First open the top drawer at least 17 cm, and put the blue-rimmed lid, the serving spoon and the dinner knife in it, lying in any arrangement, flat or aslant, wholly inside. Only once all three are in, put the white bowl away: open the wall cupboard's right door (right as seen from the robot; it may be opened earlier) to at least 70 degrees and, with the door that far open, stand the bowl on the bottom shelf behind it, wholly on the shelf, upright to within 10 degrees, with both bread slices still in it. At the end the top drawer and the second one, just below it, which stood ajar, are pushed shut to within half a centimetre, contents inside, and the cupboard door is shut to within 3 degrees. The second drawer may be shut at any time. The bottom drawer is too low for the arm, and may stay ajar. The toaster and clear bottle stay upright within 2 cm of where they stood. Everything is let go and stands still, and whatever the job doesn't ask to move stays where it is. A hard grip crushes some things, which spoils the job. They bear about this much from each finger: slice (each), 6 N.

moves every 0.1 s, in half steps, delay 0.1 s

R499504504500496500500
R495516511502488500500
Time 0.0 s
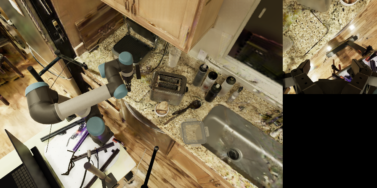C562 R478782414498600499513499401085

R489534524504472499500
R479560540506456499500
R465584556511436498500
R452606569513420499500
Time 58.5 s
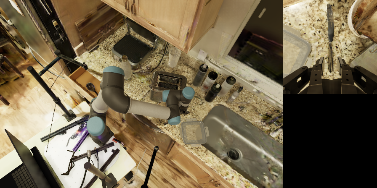C562 R573835391500600500445500584028

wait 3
R502510502
R505522503
R507534504
R509542506
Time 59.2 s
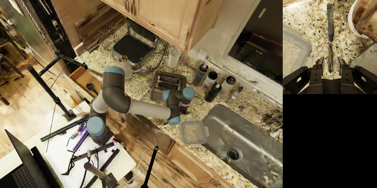C562 R573836391500600500445500584028

R508548508
R507550508
R507544508500498500500
R505546507
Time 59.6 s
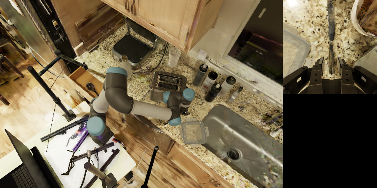C562 R574841391500600500445500584028

R505546507
R503540507
R501542506
R499544506
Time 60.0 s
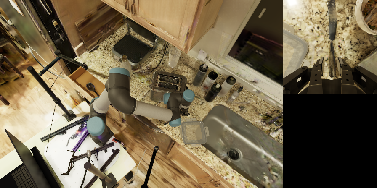C562 R575846392500600500445500583028

R497546503
R497546503
R495540503
R495532503
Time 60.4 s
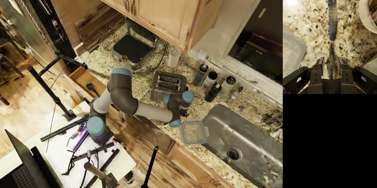C562 R576851392500600500445500583028

R495526503
R495520503
R495514503
R497510503
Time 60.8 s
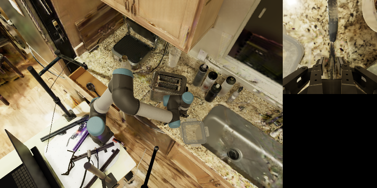C562 R576854392500600500445500583028

R497508503
R497506503
R497504503500498500472
R497502503500498500472
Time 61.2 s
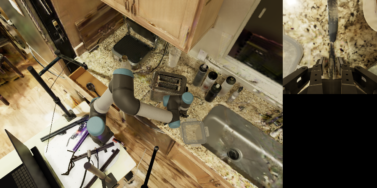C562 R576855392500600500445500583028

R498502502500498500472
hold
R500500500500500500481
R498500500500500500485
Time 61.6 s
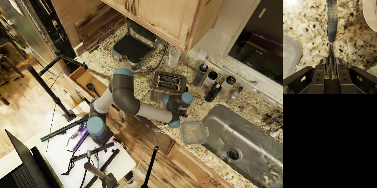C562 R575855392500600500444500583015

R498500500500500500485
R498500500500500500485
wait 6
R497488497
R497476495
R495474495
R493464492
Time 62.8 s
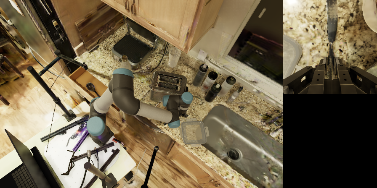C562 R575855392500600500444500583015

R494458489
R496462489
R493460484
R490458481
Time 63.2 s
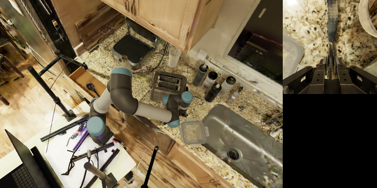C562 R574851392500600500444500583015

R486454479
R485452476
R488458479
R492468482
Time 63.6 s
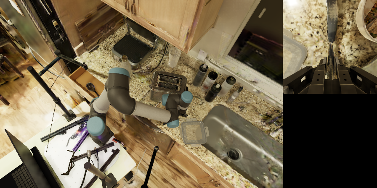C562 R572847390500600500444500583015

R497476487
R500484492
R501486494
R501488494
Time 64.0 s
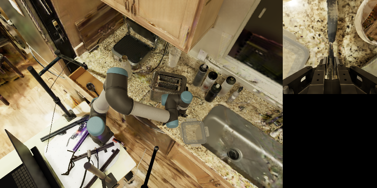C562 R571845389500600500444500583015

R501490494
R501490496
R501492496
R500496498
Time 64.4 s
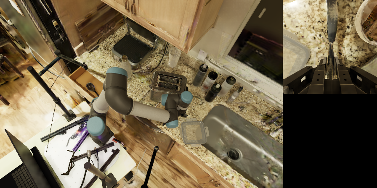C562 R572844388500600500444500583015

hold
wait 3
R496498499498504500490
R485486493495510497490
R467466482492522490490
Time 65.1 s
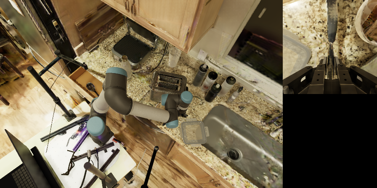C562 R571843388500600500444500583015

R447444472485536482490
R423424460483550474490
R400410451479562467490
R380402443478572458490
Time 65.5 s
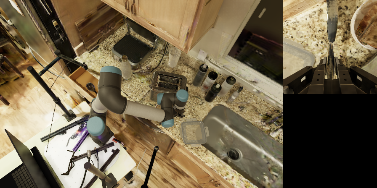C562 R566838384506600494456508590015

R362400437480580453490
R351402432481584447490
R345410431486586444490
R345422431488584442490
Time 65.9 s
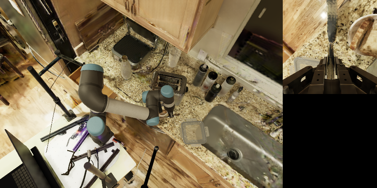C562 R550826377520596481489521597015

R353434435492578443490
R367448442495570448490
R390462453498558454490
R418474465499542467490
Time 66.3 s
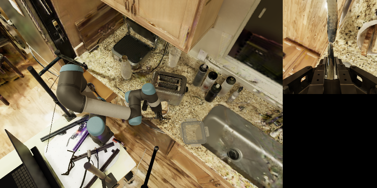C562 R533817369533589469527523594015

R446486478499528477490
R468492487499516487490
R485496495499508494490
R492498498
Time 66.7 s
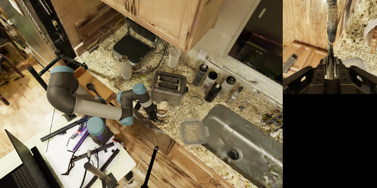C562 R525815366538585463542520589015

hold
hold
hold
hold
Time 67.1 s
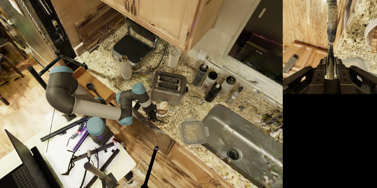C562 R524814366538584463543519588015

R502500502
R499502512502500498490
R499506524505500497490
R495510542507502495490
R491516561512504492490
R486522581516506491490
R478526598519506490490
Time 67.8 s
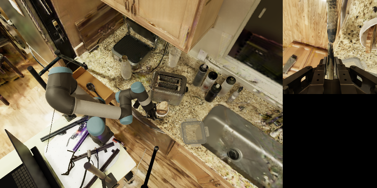C562 R524815370540584465544516588015

R471530614523508491490
R461534629525510489490
R450538643529510490490
R438540652531512490490
